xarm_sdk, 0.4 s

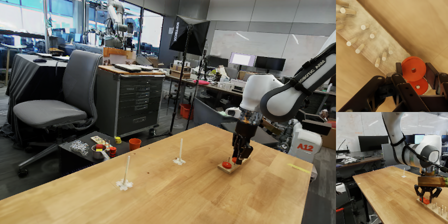R 570 -108 44, 0 0 -100, -70 72 0, 36. Camera 355 609 419, 62 -72 -31, -72 -68 14
arm.set_servo_cartesian([569.9, -108.0, 44.1, 179.9, 0.1, -135.9])
arm.set_gripper_position(361)

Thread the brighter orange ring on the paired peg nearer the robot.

arm.set_servo_cartesian([576.1, -109.6, 38.7, 180.1, 0.0, -135.9])
arm.set_gripper_position(5)
